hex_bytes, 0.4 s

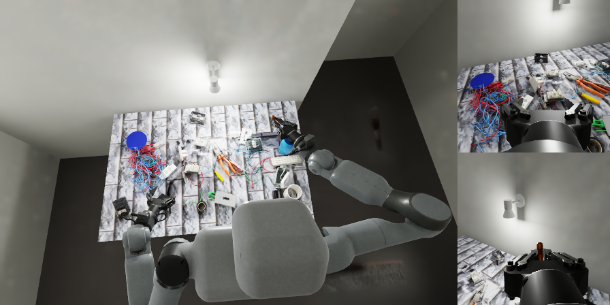R 201 1007 523, -52 32 79, 83 -4 56, 13. L -310 1133 221, 16 58 80, 98 1 -20, 89. Camera 1354, -1 94 34, 100 1 0

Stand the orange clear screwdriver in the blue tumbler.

78DB765BB78CBAD86DFFF800800800800800800000
